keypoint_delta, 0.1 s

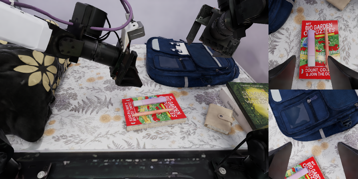R 230 234 497, 12 55 83, 90 29 -32, 87. L 13 288 404, 88 44 17, 20 -1 -98, 59. Camera 437, 1 65 76, 100 -1 0

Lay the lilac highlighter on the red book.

done
